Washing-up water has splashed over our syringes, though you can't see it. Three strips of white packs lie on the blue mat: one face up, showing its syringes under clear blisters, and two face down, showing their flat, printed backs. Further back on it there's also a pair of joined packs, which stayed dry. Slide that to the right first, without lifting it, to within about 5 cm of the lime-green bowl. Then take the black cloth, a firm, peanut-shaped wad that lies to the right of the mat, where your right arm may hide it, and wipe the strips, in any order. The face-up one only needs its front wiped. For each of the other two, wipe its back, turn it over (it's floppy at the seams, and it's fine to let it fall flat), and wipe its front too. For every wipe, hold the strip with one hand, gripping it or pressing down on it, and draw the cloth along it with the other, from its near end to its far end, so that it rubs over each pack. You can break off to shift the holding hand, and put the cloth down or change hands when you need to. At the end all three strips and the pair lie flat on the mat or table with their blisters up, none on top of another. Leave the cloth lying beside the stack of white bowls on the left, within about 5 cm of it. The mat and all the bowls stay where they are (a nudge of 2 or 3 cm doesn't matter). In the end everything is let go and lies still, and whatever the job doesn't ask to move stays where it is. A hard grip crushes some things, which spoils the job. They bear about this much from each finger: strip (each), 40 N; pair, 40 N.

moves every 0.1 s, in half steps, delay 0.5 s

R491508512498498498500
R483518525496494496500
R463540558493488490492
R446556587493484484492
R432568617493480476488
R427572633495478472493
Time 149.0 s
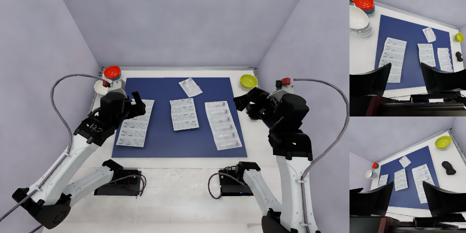C561 R573630346487535593590544496090 L456647349511552585596473504090

R429566643502478470489
R427560645503476472493
R423542646509474472489
R416522654513472475493
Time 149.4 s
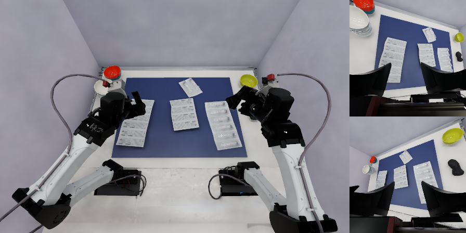C561 R564641355478546586592540501081 L456647349511552585596473504090

R410516658515470477489
R410522656511470477493
R410534652507470474489
R410540648505468474493
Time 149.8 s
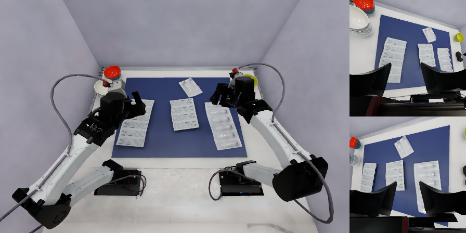C561 R553661371475562575595529508069 L456647349511552585596473504090

R413550636499468474489
R418560624495468472493
R437556593493472476495
R457552562493474478500
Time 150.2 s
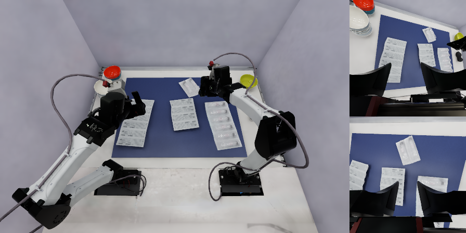C561 R538674396471568568596517523055 L456647349511552585596473504090

R477536529493480482500
R485516521495484488500
R487496511498488492500
R490486505502492496500
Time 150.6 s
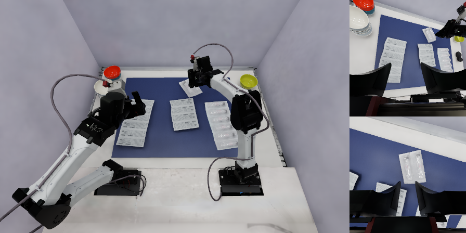C561 R526685417470572563593508535045 L456647349511552585596473504090

R490482498502494498500
R490480499504494500500
R490478499
R488480499
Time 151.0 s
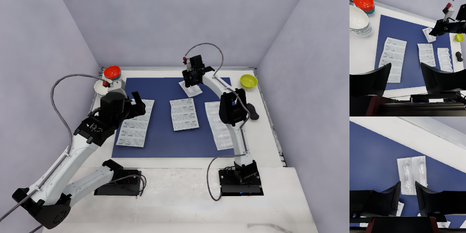C561 R523695424472577557591502542044 L456647349511552585596473504090

R490480499
R490480499
R492480502
R496480504
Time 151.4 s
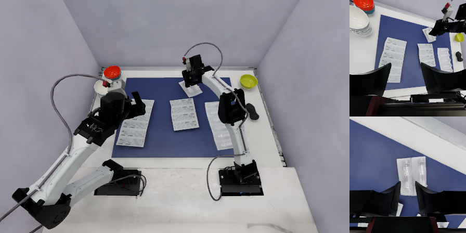C561 R523695424472578556590501543044 L456647349511552585596473504090

R498480506
R498482506
R500484504
R500490502
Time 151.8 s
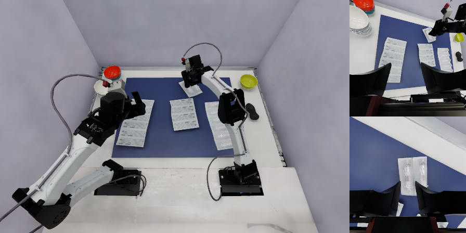C561 R522696423471578555589501545044 L456647349511552585596473504090

R500492500
R502492500
R500492500
R500492502
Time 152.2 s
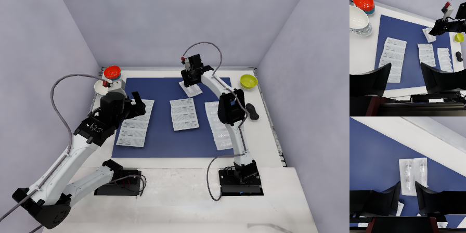C561 R521694424471578556589501546044 L456647349511552585596473504090

R502492500
R500494500
R500494500
R500494500
R500496500
R500498500
R502500500
hold
R502504500
R500504500
R500504500
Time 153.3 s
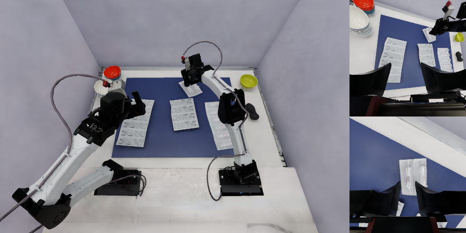C561 R521693424471577556589501546044 L456647349511552585596473504090

R500504500
R500504500
R500504500
R500512500
R500520500498498498500
R498542500498496498500
R496562500498494498500
R496576498498494498500
R498584496496494498500
R498568498496494498500
R498550502
R498546500
R500548498
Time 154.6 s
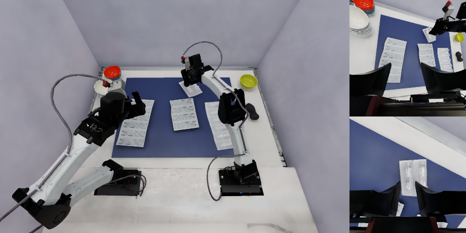C561 R521695424470577557589500546044 L456647349511552585596473504090

R502550496496498498494
R502550494494498498494
R502550494494498496488
R502540494494498498488
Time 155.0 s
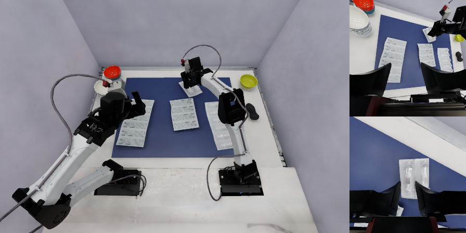C561 R521698424469576557588501547044 L456647349511552585596473504090

R502530496496500498488
R502522496496500498494
R504518496
R504516494
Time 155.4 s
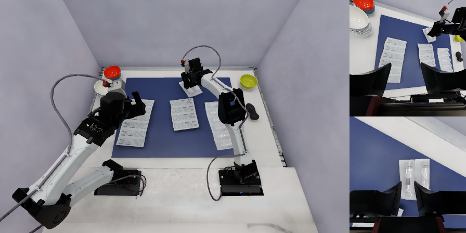C561 R521700424469576557588500548036 L456647349511552585596473504090

R504516494
R504516494
R514516497
R524516497
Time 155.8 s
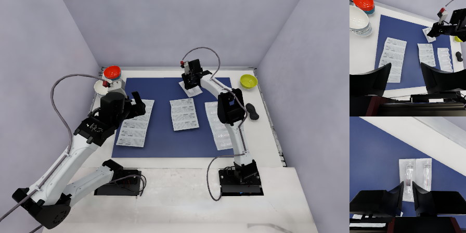C561 R520701424468576557587501548026 L456647349511552585596473504090

R552516499
R576516498
R608516497494500496500
R640516497492504492500
R662516496491506488500
R669516492489508485500
R661516486489506487500
R651516480487504487500
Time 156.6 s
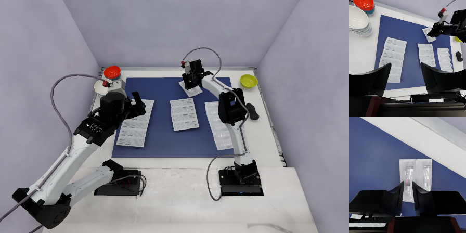C561 R521701425462573557585503552026 L456647349511552585596473504090

R649516475487502487500
R650516473485502487500
R650516471485502487500
R648516467483504487500
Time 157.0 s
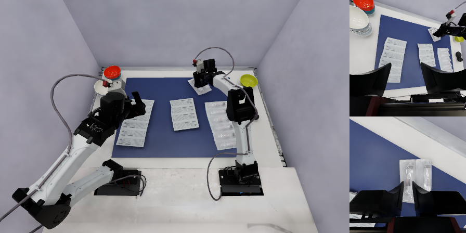C561 R541701430463571560586503550026 L456647349511552585596473504090

R642516467483504487500
R636516467481504489500
R602514467483502489500
R566512471484502491500
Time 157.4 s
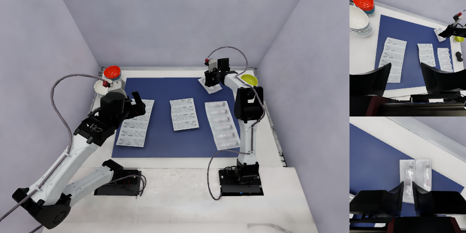C561 R557701431463570561586502551026 L456647349511552585596473504090

R529512473486502493519
R513512477486502495519
R513508479486502495514
R511492489494502498500
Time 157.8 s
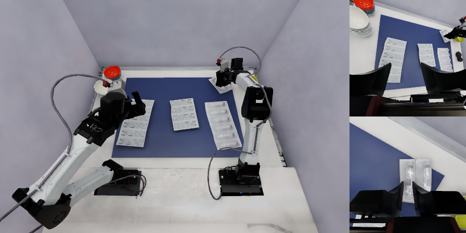C561 R577702431466572560587500550027 L456647349511552585596473504090

R508492490494502498500
R506492492
R506478496
R504466498
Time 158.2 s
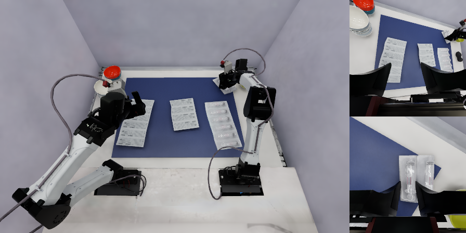C561 R580704429467575557587500550045 L456647349511552585596473504090

R504428500
R502392508506502502500
R521374487512508503506
R542372462518514503506
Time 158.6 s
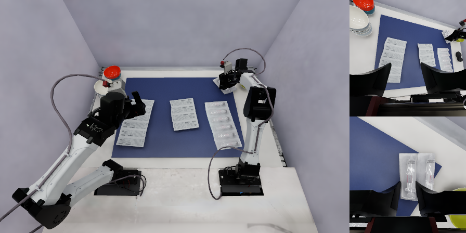C561 R580704427468578554587501550045 L456647349511552585596473504090

R581400402520528503514
R613414367526538501511
R631424358534544500518
R638428375542546498511
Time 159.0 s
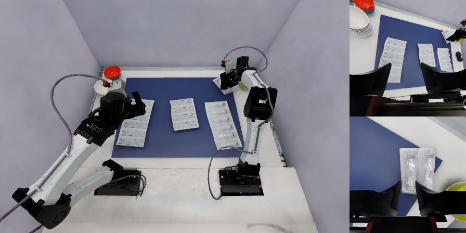C561 R582701424469581550587503549046 L456647349511552585596473504090

R627444396544542496514
R615462406542538494507
R583478442538528494505
R556490471536518496500
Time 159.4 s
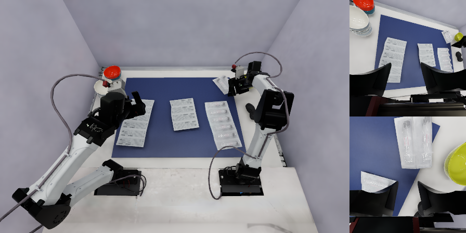C561 R594696402475584548593507536062 L456647349511552585596473504090

R526480509534504494500
R506468530532498496500
R500452540530494494500
R498450542530494494500
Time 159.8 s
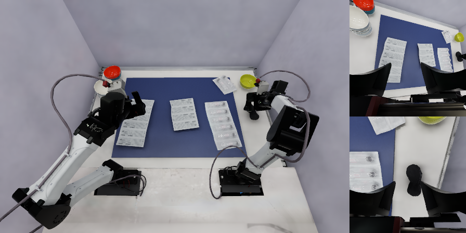C561 R617696373493581558600504507078 L456647349511552585596473504090

R496452536526494495500
R494454534526494495500
R497458530522496497500
R499470524518496497500
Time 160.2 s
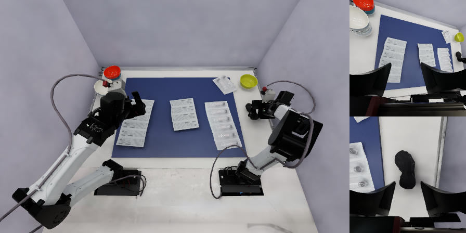C561 R621699370496580560600503503078 L456647349511552585596473504090

R499484516510498499500
R500498508
hold
R500504500
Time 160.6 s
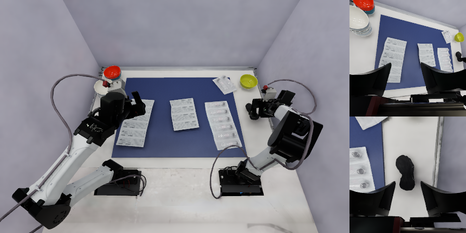C561 R621695373496575566600501504078 L456647349511552585596473504090

R500504500
R498504498
R500504498
R500504498
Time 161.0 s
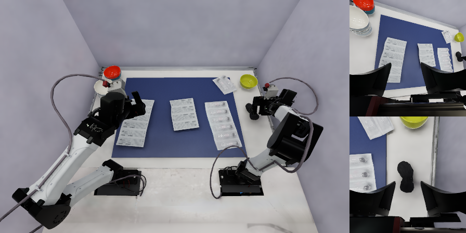C561 R621693375496571570600501505078 L456647349511552585596473504090

R500504498
R500504498
R500504498
R500504498
R500510498
R500518500
R500536500
R500554502498504500500
R500564502498504500494
R502564504500506500494
R508548508502506498488
R513536511504504496491
R513520511504504494494
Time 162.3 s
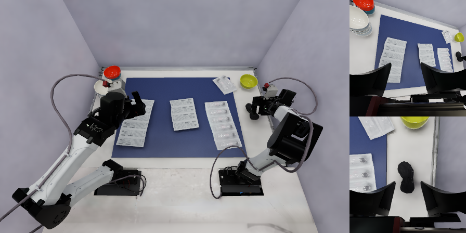C561 R620695375495571570600501506078 L456647349511552585596473504090

R512512507504504494500
R510508504
R508508502
R508506502500502498492
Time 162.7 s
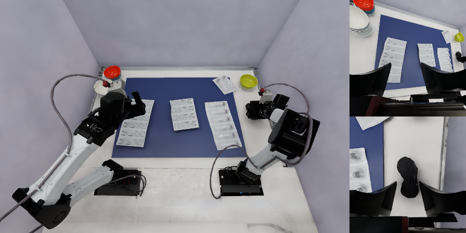C561 R619704374495572569600503505065 L456647349511552585596473504090

R508508500498502498492
R506508498498502498484
R506506498498502498484
R504502500500502500484
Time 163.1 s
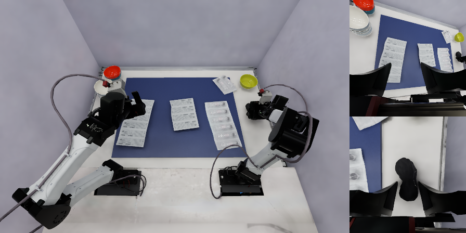C561 R620704375496571570600502504064 L456647349511552585596473504090

R502502500500500500484
R500502500500500500484
R500500500500500500484
R500500498500500500484
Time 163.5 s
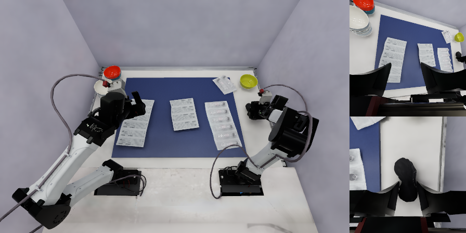C561 R620705375497572570600501504049 L456647349511552585596473504090

R500500498500500500492
R500500498500500500492
R500490498500500500492 L508510502492494496500
R500480498 L518520503486490491500
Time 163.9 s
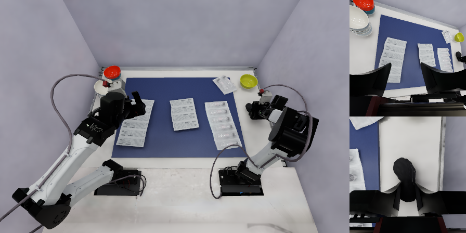C561 R621705375497571570600500503038 L456647349511552585596473504090

R500452498 L542546508467476480492
R500424498 L560562511453462472492
R488394497 L577578514440448463484
R480366505506498498490 L583590512432438457489
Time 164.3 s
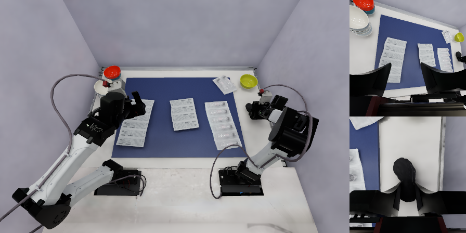C561 R621705375497571570600500503038 L456647349511552585596473504090

R430368498510492499490 L584594506428432454484
R381384486508486500490 L590588503426428450491
R339424472506482502490 L598590499424430448486
R322462459504482504490 L602592495421430446491
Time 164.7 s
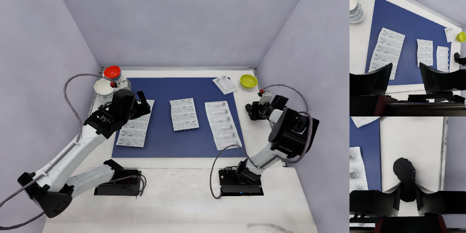C561 R619703373496574567600502503037 L465657351508568572592467521080

R322494447500486506490 L606586493421432448488
R330500451500490504490 L608578495419432448493
R336490460504494504490 L604558499424436452500
R339482468508496502490 L598540499430442456500
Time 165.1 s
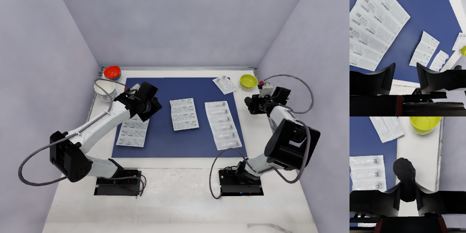C561 R605684375492568573599499512037 L478674355504589545573466560062

R343478474512498503490 L574518494446456467500
R345478478514500503490 L555502491459468476500
R351482481514502505490 L529492487473478485500
R355488485514504505490 L513490487482486491500
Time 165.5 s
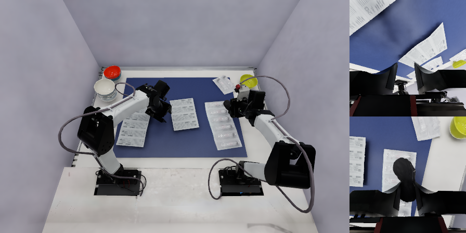C561 R573686366480570568596502527037 L494689356516598513544481588050

R380502496512506505490 L505494488486492495500
R399500509514508507490 L501496488488496497500
R429482524517510511490 L499496488490496499500
R444468533519510513490 L499496490490496499500
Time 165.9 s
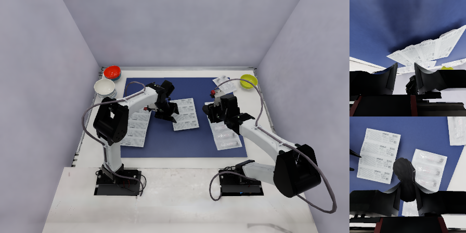C561 R545685359472569567592501538037 L503693358528596499526493596050

R462456536519510513490 L498498492492498502500
R472452535517508511490 L498498494494498502500
R480454533516508509490
R482454531514506509490 L498502498
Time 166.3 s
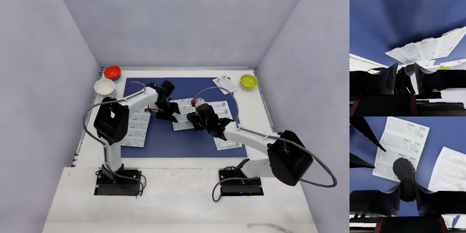C561 R529693353471571564591499542037 L504693357530595498524495597050

R483458527514506507490
R483458525512504507490
R485464523512504507490
R491478514506502504490
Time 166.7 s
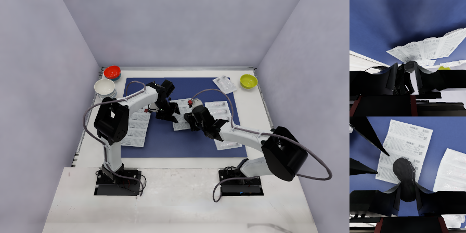C561 R526694354471569567592500540037 L504692356530595495522498598050

R500492506
hold
hold
hold
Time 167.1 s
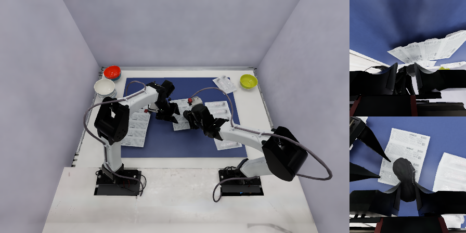C561 R524689357471565570592500539037 L504692356530595494522499598050

R502506498 L500508502
R502508498 L500516502
R500520498 L500534504
R500532498 L498552502
R502546498 L494564498
R506556492 L490568492498502504500
R513562485494500494490 L487560489496502506500
R519564479492500492490 L485552487496502510500
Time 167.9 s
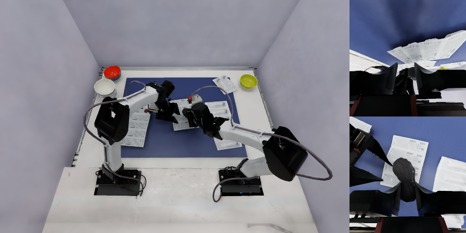C561 R524688358470564571592501538037 L504693356530595494522499598050

R519556479490500492490 L485538487498502508500
R519550477492500492490 L485534487498502508500
R514544497492500494490 L485532487498502508500
R509538518492500494490 L485532487498502508500
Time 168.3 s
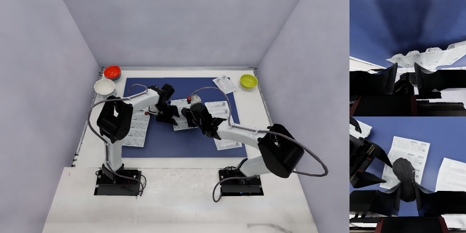C561 R523692359470563572593501538037 L503701356529596492521501598050

R502534548492500496490 L485530487498502508500
R492526572494498496490 L485530487498502508500
R490528584492496496490 L485530487498502508500
R488530581492492496490 L487526487498502508500
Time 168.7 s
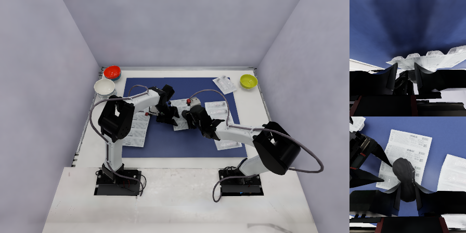C561 R523696359471565571593500538036 L503702356529595492521502598050

R486528579492490496490 L487526487498502510500
R486530577490490496490 L485526487498502510500
R486532575490490494490 L485526487498502510500
R486532573488490493490 L485526489498502510500
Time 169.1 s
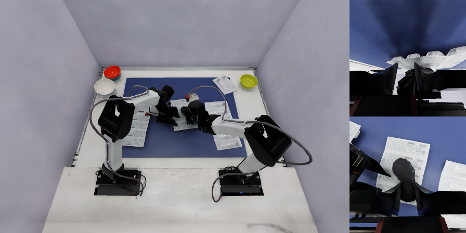C561 R521697370474564572594500534036 L503702356530595492521501598050

R488536572486490493490 L485526487498502510500
R491538570486490493490 L485526487498502510500
R493538566486490493490 L485526487498502510500
R493538560486492493490 L485526489498502510500
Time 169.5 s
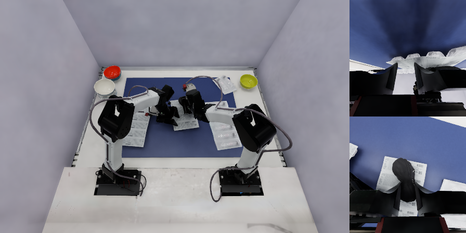C561 R517696387473562573594500534036 L504702357530595492521501598050

R498520532488492493490 L484524491499502510500
R502502506490492496490 L484522491499502510500
R509472482492490496490 L494504498502502504500
R509438478496492500490 L504486506504502500500
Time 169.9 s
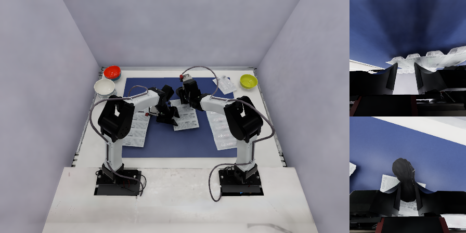C561 R514696402472562574594501535036 L504702357531595492521501598050

R518416463498492500490 L504450506
R527398447500492502490 L504416506
R500412428500490502490 L462402494504500500500
R472448413498488502490 L423394480504498496500
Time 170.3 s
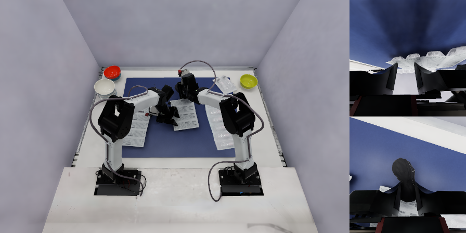C561 R513697408473563573594500535036 L504702357531595492521501598050

R432496382494486498490 L374410458504498494500
R401528353488486495490 L340426450504496492500
R388530338488486495490 L331448443506498492500
R390510342494490498490 L337462440506502490500
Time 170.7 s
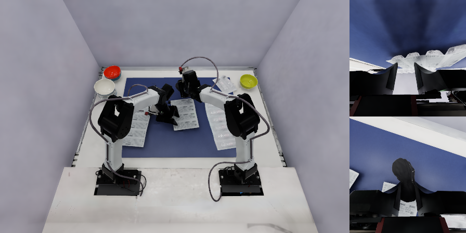C561 R515687405473563573594500535036 L503700357529595492521502598050

R403492357498496500490 L343468436507506488500
R409488363500498500490 L347468436507508488500
R413492363498498500490 L349472436507510488500
R409492367498498500490 L353478435507512488500
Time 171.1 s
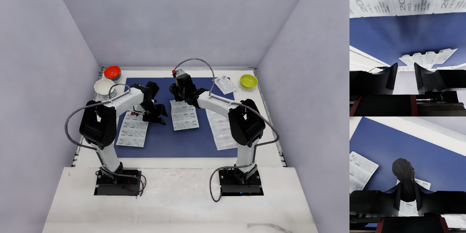C561 R499685387466564569590500544036 L479691352529596494514502599050

R402488373498500500490 L379492440507514488500
R396494377500500498490 L403504445506516490500
R408524383498500494490 L440506459508518492500
R422548388497500488490 L463504470506518494500
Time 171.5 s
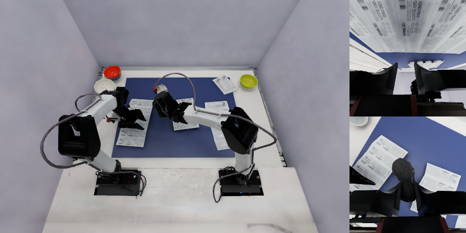C561 R481685367461564566586500551036 L454690345530595495509502600050

R444562409497502486490 L485498483506514494500
R457562430497504488490 L494494492504512496500
R484546463499506490490 L502490496504508496500
R505528488500506492490 L504490498504504498500
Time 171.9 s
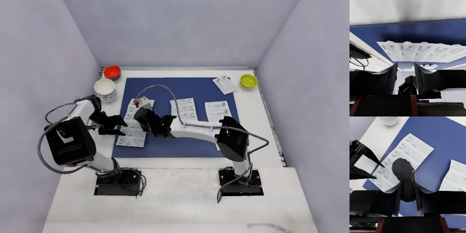C561 R460679345453560565583504556036 L432692337533594496506502600050

R516514505500506492490 L504488500
R516506507502506494490 L504488500
R516506507500504494490 L504488500
R514508507500504494490 L504488500
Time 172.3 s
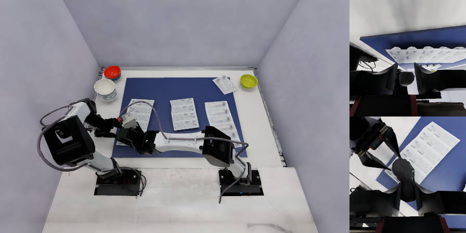C561 R447686329453562562581503559036 L428694334534594495512501599050

R514508507500502494490 L502488500
R510506502 L502490502
R506504502 L502492502
R504502502 L502496504
